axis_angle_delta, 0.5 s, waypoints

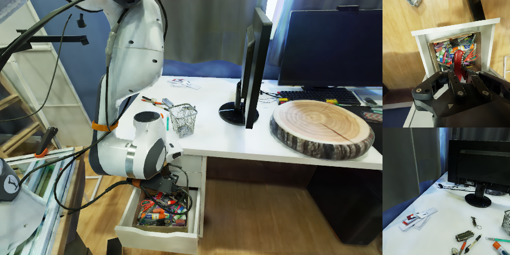R 338 158 -115, 4 7 -100, -86 52 0, 24. Camera 311 -322 500, 23 78 -58, 96 -29 0

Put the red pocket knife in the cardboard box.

position: -0.9 0.5 -11.8; rotation: -0.02 0.03 1.00 3.4; gripper: 0.0
